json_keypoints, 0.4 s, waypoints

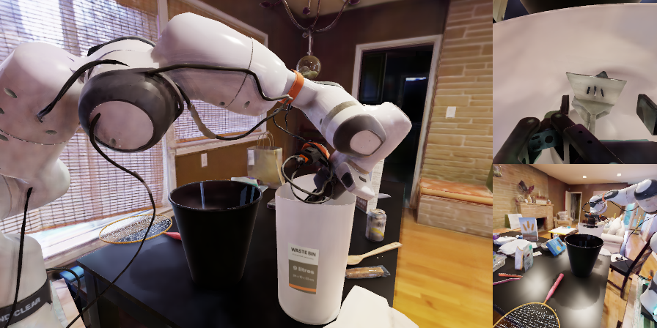R 552 -260 236, -17 58 -80, 96 29 0, 70. Camera 18 -608 517, 69 69 -21, 71 -71 0
{"arm": {"points": [573.0, -329.2, 331.5, 509.2, -272.6, 235.9, 595.3, -246.6, 236.1]}}

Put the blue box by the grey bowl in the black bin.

{"arm": {"points": [573.0, -340.9, 346.3, 511.1, -287.7, 246.9, 600.3, -262.1, 248.4]}}
